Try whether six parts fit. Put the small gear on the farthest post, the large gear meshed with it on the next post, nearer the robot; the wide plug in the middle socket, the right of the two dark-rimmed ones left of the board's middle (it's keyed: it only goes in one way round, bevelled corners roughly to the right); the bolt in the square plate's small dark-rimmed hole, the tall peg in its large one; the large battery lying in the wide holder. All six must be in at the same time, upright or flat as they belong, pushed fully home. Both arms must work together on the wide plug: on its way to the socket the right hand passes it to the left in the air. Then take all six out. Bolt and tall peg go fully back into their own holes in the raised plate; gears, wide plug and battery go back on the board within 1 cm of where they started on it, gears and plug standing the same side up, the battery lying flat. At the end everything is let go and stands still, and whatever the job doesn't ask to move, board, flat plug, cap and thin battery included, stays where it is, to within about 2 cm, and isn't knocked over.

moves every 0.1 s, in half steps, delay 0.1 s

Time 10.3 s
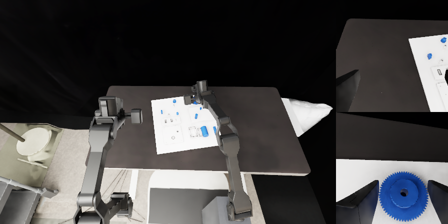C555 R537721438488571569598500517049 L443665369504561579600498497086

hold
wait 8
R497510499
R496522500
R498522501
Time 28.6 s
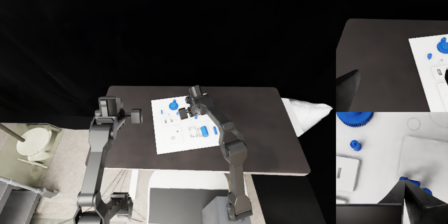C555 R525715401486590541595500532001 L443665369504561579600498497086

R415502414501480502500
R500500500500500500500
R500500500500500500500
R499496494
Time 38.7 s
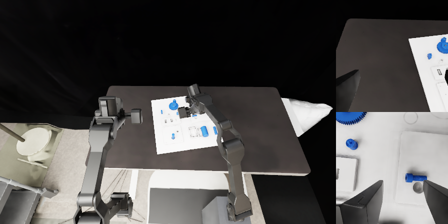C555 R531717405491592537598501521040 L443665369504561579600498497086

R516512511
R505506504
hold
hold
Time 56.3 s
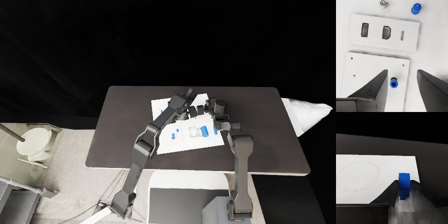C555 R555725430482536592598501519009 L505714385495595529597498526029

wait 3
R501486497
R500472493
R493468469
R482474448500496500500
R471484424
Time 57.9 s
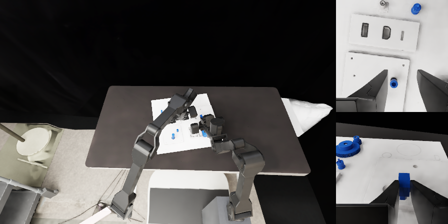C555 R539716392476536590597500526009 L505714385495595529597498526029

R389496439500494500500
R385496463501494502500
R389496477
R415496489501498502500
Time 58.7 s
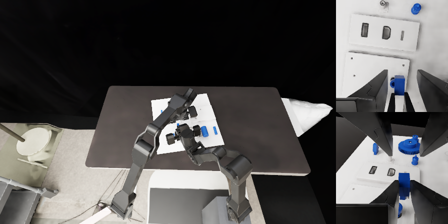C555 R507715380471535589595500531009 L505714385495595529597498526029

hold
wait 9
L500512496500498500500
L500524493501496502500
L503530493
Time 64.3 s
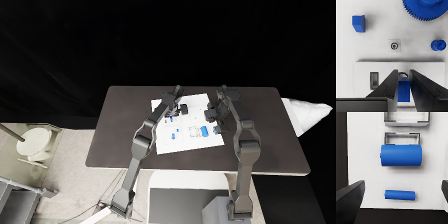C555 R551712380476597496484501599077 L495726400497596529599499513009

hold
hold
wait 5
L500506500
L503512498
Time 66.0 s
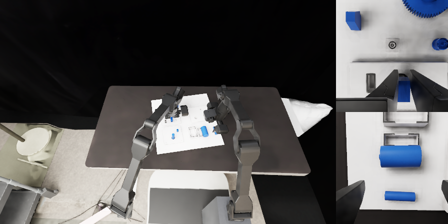C555 R551712380476597495485501599077 L496729400498595530599498513009

L500504500
L498504501
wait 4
L500504500
L503508501
L503510501
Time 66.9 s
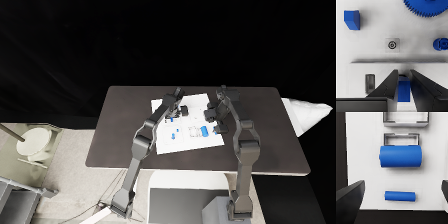C555 R551712380476597495485501599077 L496730400497595530599499513009

L500508500
L497506499
L498504501
L500502500500500500518
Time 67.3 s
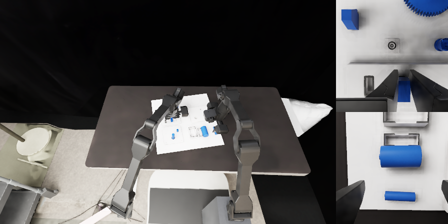C555 R551712380476597495485501599077 L496731400498595530599499513009

L502502499500500500518
L501502497500500500510
hold
hold
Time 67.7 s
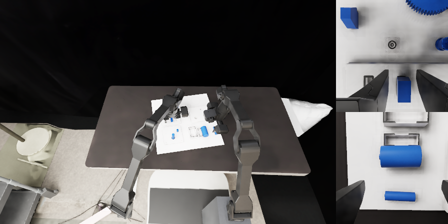C555 R551712380476597495485501599077 L496731400497595530599499513027

hold
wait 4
R487500499501500497500 L500484500
R477502498501500494500 L498464501
R466518495501500490500 L495430496506504499500
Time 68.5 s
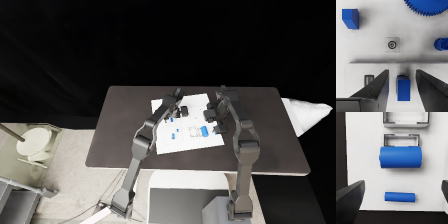C555 R548712380478597495485501599077 L496728400497595530599499513027

R464536494501500487500 L487410491511508498500
R477538498501500487500 L470394479513512499500
R491532501502500492500 L453390466514512500500
R499516503 L431404454516512499500
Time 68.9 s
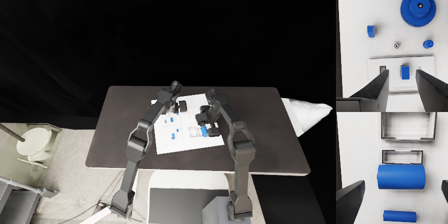C555 R543719379485599497484501599077 L491708397501593538600497506027

R500506500 L420416444518512498500
L409436437518512498500
L403448431517512501500
L399462429515512502500
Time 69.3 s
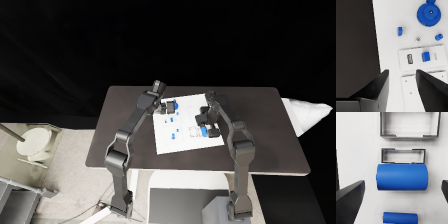C555 R543720379486599497484501599077 L473694385505587548600495498027

L396470428517512501500
L395478426517512501500
L394482425517512501500
L398488427515510502500
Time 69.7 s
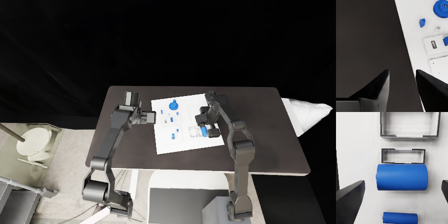C555 R543720379486599497484501599077 L454689373509582557599496490027

L400492430515510502500
L420496444513508501500
L439498455510508501500
L463504471507506500500
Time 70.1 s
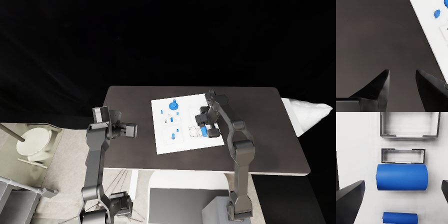C555 R543720379486599497484501599077 L435687361512576564599497484027

L473508479506504501500
L487506491
L496502498
hold
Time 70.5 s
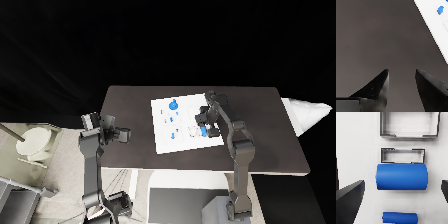C555 R543720379486599497484501599077 L431688357514574566598499481027

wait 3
R499510498
R499522498
R499526498
R500520500
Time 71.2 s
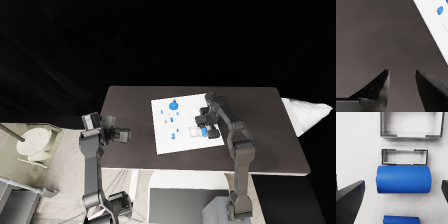C555 R543722379486599497484501599077 L431688357514574566598499481027

R502512499500500500473
R500506500500500500473
R500502500499500498487
hold
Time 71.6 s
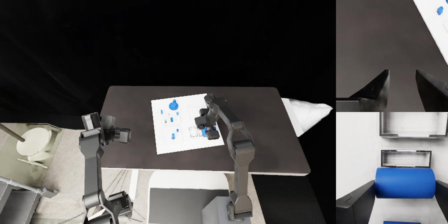C555 R543724379486599497484501599055 L431688357514574566598499481027

hold
hold
R500500500500500500507
R502490499
R500480500
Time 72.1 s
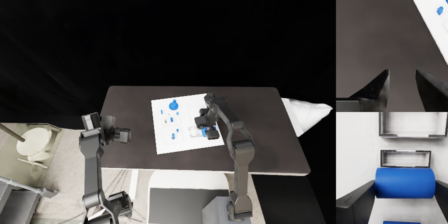C555 R543724379486599497484501599055 L431688357514574566598499481027

R484468501
R468462498
R436468500501502502500
R415480499
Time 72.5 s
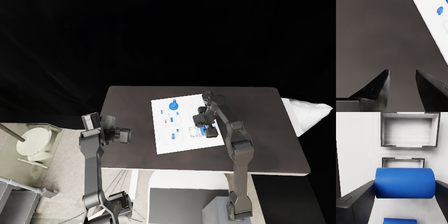C555 R539718379487599497484501599055 L431688357514574566598499481027

R427494496
R451504497500502500500
R478506499
R493500500
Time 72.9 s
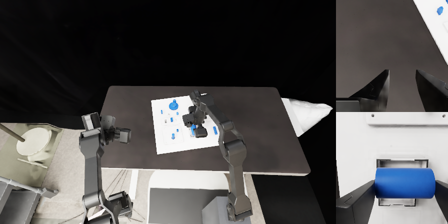C555 R526718378486599497486501599055 L431688357514574566598499481027

hold
hold
hold
hold
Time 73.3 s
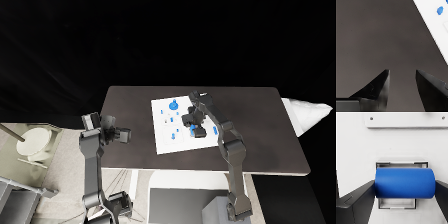C555 R526718378486599497486501599055 L431688357514574566598499481027

R501508502
R498516501
R501520502
R501520502
R501518502
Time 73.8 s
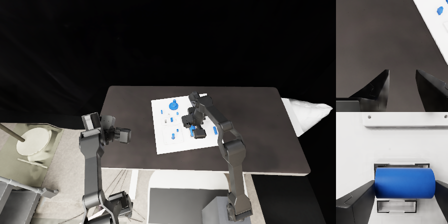C555 R526721379486599497486501599055 L431688357514574566598499481027

R497518499
R500510500
hold
hold
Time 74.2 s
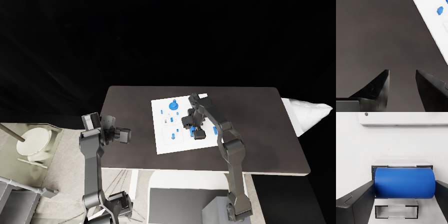C555 R526723379486599497486501599055 L431688357514574566598499481027

hold
R500504500
R497506499
R500508500
R502508499
R502504499
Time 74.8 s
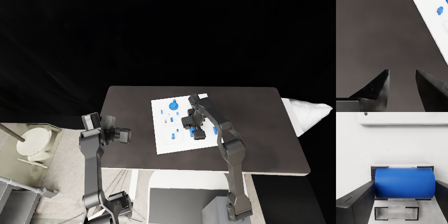C555 R526724379486599497486501599055 L431688357514574566598499481027

hold
R500502500500502500518
R500500500500502500518
R501502497498500501510
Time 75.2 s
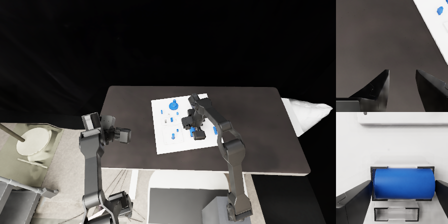C555 R526724379486599497486501599069 L431688357514574566598499481027

hold
hold
hold
hold
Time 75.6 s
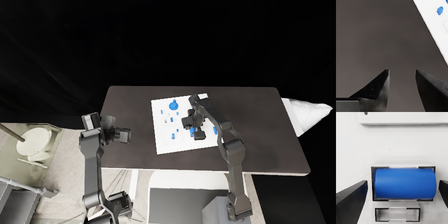C555 R526724378486599497487501599072 L431688357514574566598499481027

R500484500500502500500
R500468500
R486446497504530502500
R474430495505556504500
R445440487504572507460
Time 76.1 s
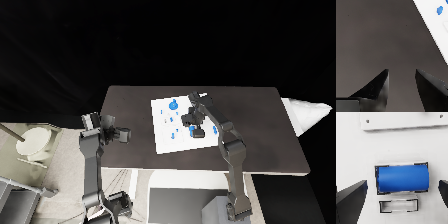C555 R525717378485599500499500600072 L431688357514574566598498481027

R426458480505574508460
R416478479506570510475
R419488480506568513500
R422504480504566514509
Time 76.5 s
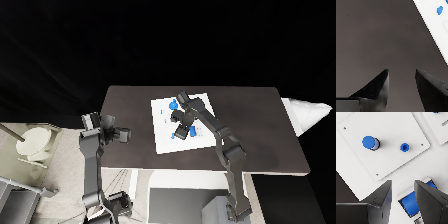C555 R509709374483598513552497585035 L431688357514574566598498481027

R422516480502566515500
R448526488501552513500
R475532494502538511500
R496522500503518505500
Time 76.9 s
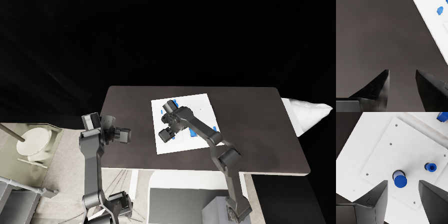C555 R499713371482596521579501562031 L431688357514574566598498481027

R498506501501506502500
hold
hold
hold
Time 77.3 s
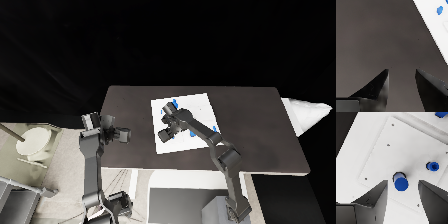C555 R498715371483596523582501557031 L431688357514574566598498481027

hold
R499514498
R498528497
R499536498
R500538500
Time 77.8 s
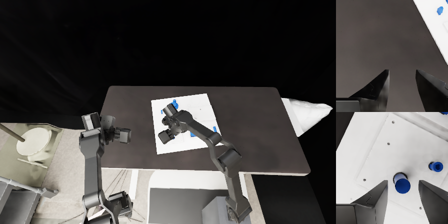C555 R498718371483596523582501557031 L431688357514574566598498481027

R498530501
R500526500
R500514500502500499477
R500506500500500500477
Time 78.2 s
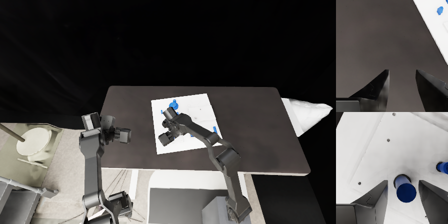C555 R498725371482596523582501558018 L431688357514574566598498481027

R499502498500500500490
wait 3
R498498501500500500504
R500488500
R500480500
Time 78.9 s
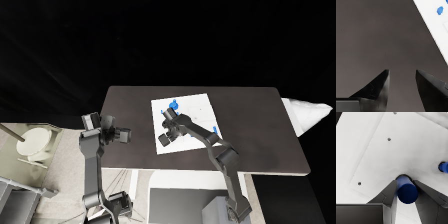C555 R498724370483596523582501558013 L431688357514574566598498481027

R506468506500504500500
R512460511500506500500
R539464537498514501500
R564468557498518501500
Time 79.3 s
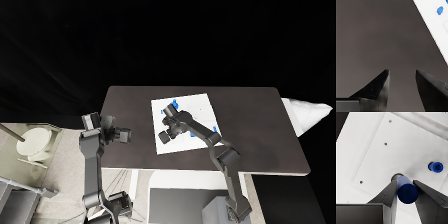C555 R501717373484596524584501554013 L431688357514574566598498481027

R582480574498522501500
R586492578498524501500
R590500580498524501500
R589498581500524500500
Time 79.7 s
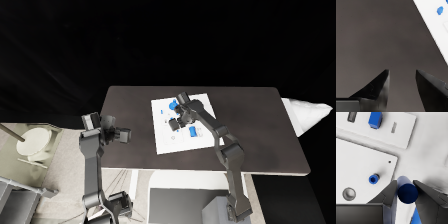C555 R519715389487596525592502538013 L431688357514574566598498481027

R580504575500522500500
R573508568498520501500
R549518545498514501500
R528524525500510500500
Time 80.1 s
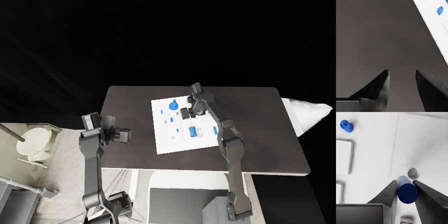C555 R532716401490596526596503527013 L431688357514574566598498481027

R508518509
R502508503
hold
hold
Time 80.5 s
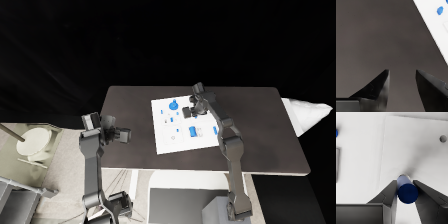C555 R534719403491596526597503524013 L431688357514574566598498481027

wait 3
R500504500491500496500
R502510499482500494500
R500510500488500496500
R500510500
R500508500
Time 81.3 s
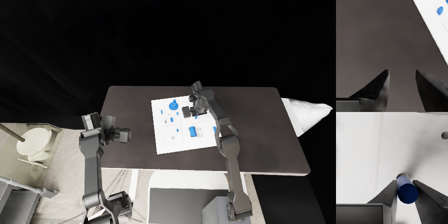C555 R534721403493598519597502524013 L431688357514574566598498481027

R500504500
R500504500
R500506500
R500506500504500500500
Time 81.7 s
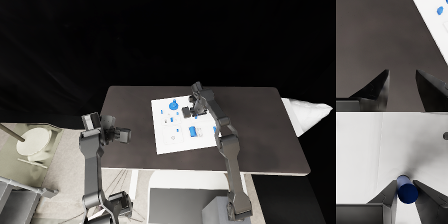C555 R534722403493598519597502524013 L431688357514574566598498481027

R500506500508500502500
R499504498507500503500
hold
hold
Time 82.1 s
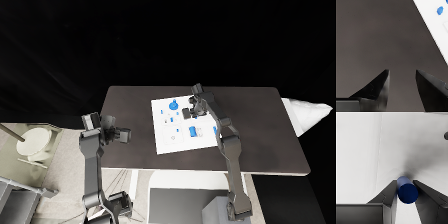C555 R534723403493597523597502524013 L431688357514574566598498481027

hold
hold
R500506500504500500500
R502514499507500500500
R501514497
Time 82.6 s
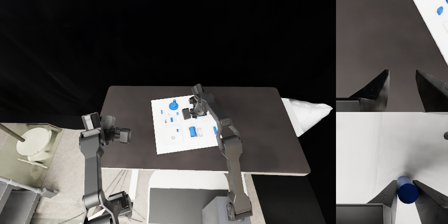C555 R534724403492596525597502524013 L431688357514574566598498481027

R500510500
R497506499
hold
R500502500500500500519
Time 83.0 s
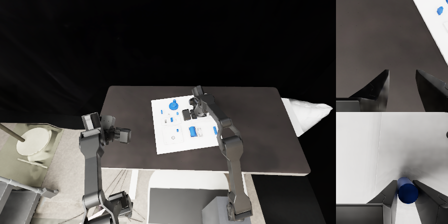C555 R534725403492596527597502524013 L431688357514574566598498481027

R499502498500500500519
R499500498500498500512
hold
hold
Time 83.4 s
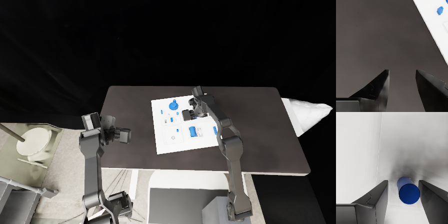C555 R534725403492596526597501524030 L431688357514574566598498481027

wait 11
R498484501
R498466501
R498450497
R496446493500498500500
